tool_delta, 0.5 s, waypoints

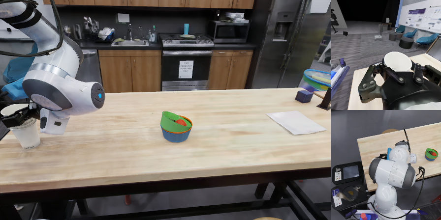R -481 333 546, -92 32 24, 24 -4 97, 78. Camera 459, 1 49 87, 100 -2 0

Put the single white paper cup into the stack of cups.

R499501498500500500501
